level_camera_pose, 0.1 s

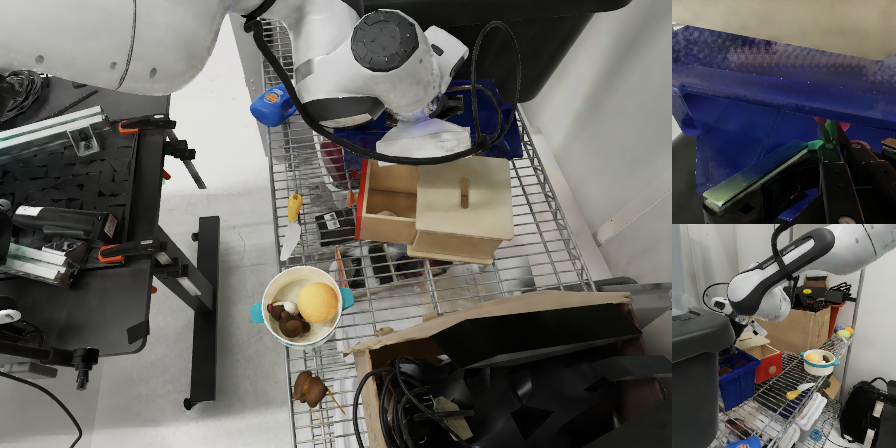R 166 618 519, 34 85 39, -94 34 9, 3. Camera 713, -1 89 45, 100 1 0
R541655380534585539406534509003

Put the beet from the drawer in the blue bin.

R545655379538585537408537509000
